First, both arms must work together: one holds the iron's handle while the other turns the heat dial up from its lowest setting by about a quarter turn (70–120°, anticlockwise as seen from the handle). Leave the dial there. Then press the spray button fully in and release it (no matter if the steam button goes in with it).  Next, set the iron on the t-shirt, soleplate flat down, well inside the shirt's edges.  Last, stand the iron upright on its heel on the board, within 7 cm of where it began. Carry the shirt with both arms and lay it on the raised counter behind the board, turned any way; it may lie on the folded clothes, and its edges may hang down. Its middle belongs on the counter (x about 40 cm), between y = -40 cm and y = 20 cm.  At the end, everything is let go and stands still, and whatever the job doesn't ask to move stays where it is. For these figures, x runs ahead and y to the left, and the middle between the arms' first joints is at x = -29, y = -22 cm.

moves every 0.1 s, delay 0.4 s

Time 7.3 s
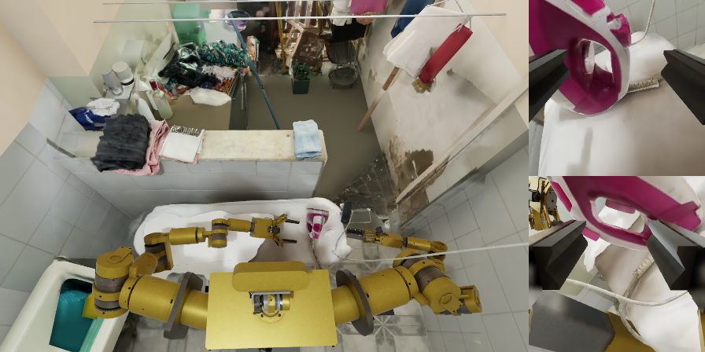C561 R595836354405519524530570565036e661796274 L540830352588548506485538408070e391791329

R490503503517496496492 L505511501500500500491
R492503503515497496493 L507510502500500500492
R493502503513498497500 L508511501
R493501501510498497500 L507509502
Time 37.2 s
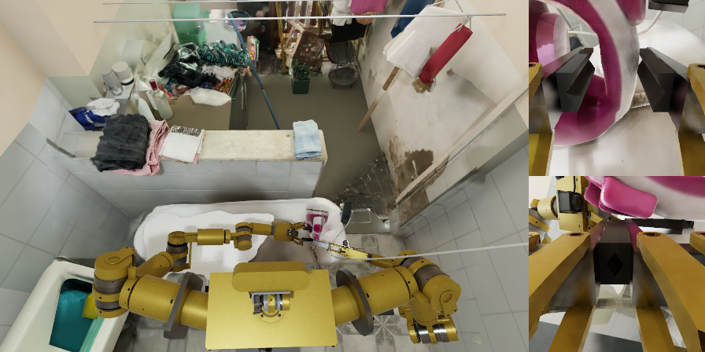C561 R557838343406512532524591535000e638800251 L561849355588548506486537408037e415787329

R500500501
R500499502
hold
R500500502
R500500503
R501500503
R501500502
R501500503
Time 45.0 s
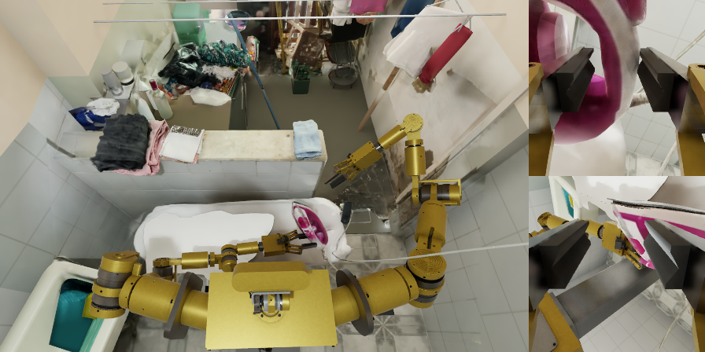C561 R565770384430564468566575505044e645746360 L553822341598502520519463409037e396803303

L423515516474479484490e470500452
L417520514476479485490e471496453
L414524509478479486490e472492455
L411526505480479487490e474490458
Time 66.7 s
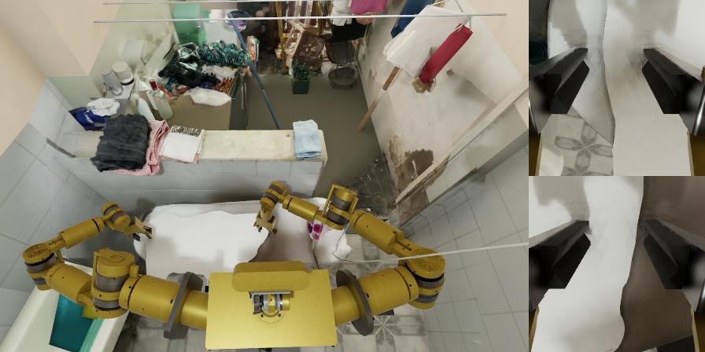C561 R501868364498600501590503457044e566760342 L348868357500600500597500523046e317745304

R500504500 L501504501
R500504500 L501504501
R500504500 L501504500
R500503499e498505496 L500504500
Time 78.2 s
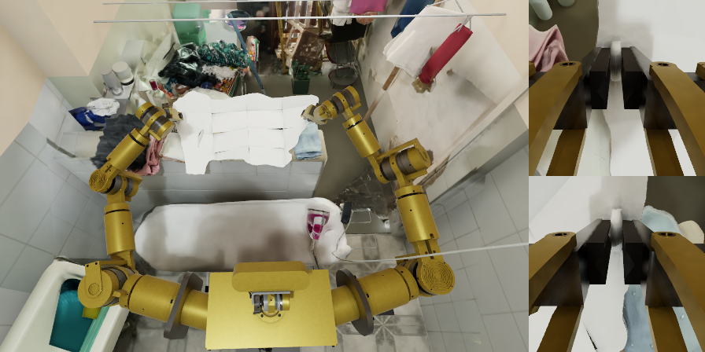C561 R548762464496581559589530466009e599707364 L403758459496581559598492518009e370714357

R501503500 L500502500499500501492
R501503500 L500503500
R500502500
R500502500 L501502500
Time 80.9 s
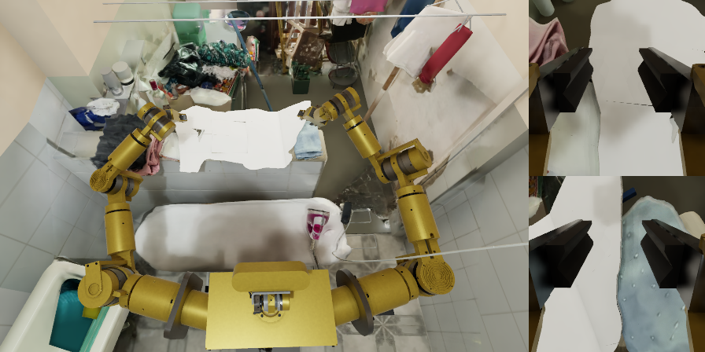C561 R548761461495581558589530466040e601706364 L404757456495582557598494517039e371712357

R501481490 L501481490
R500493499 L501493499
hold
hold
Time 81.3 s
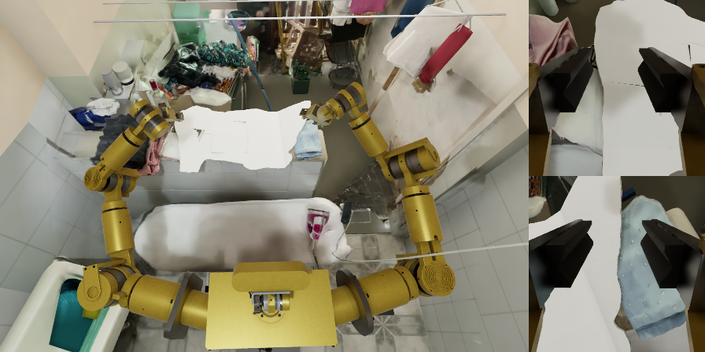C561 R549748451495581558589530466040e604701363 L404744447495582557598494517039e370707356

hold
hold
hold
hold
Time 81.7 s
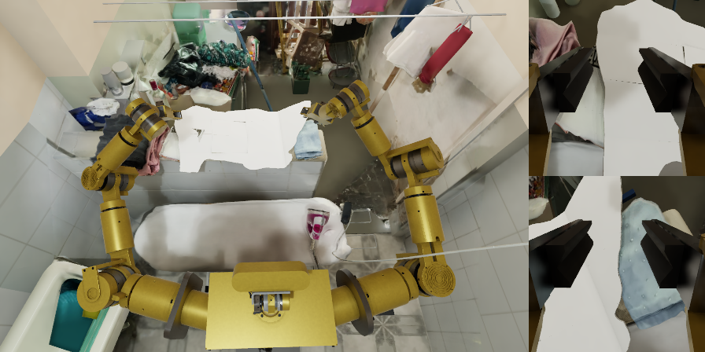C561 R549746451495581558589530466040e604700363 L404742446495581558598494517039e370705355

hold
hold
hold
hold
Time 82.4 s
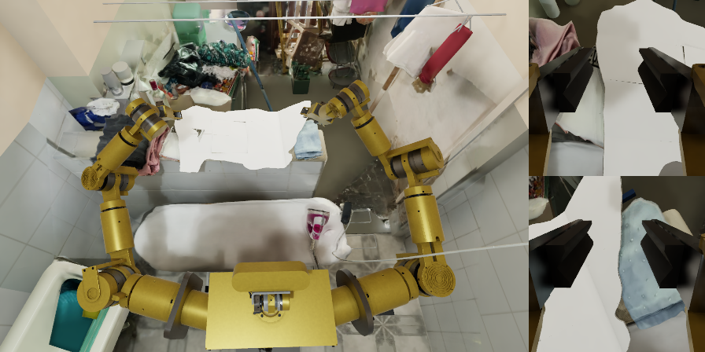C561 R549746451495581558589530466040e604700363 L404742446495581558598494517039e370705355

done
